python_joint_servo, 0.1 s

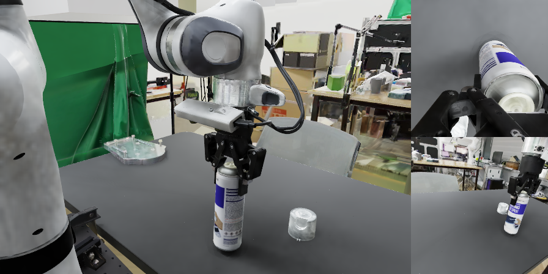R joints -19 -9 16 -160 6 149 -11, 364 -31 145, -4 0 -100, -1 100 0, 61. Camera -55 -416 436, 64 70 -31, 74 -67 0
arm.servo_j([-0.338, -0.154, 0.272, -2.799, 0.108, 2.605, -0.192])
arm.gripper.move(0.061)

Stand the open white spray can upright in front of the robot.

arm.servo_j([-0.326, -0.166, 0.285, -2.828, 0.128, 2.659, -0.168])
arm.gripper.move(0.020)
